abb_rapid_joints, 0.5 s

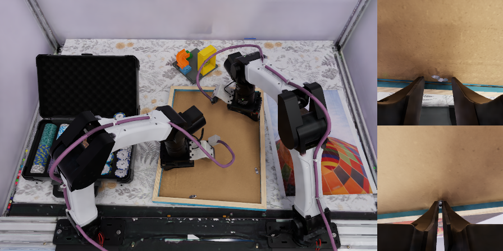R joints 22 125 101 -69 4 -50, 372 -195 47, -2 -9 -100, 96 -30 1, 7. L joints -49 106 69 -51 3 39, 215 84 25, -1 -6 -100, -100 -3 1, 37. Camera -186 -5 929, 51 3 -86, 2 -100 -2
T_ROB_R: MoveAbsJ [21.7,125.5,100.8,-68.9,4.5,-50.5], vmax, fine, tool0;
T_ROB_R: g_MoveTo 7.2;
T_ROB_L: MoveAbsJ [-48.8,106.4,69.1,-51.2,2.7,39.0], vmax, fine, tool0;
T_ROB_L: g_MoveTo 36.9;

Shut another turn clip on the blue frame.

T_ROB_R: g_MoveTo 0.0;
T_ROB_L: MoveAbsJ [-47.1,108.0,71.4,-52.4,2.3,21.1], vmax, fine, tool0;
T_ROB_L: g_MoveTo 31.3;
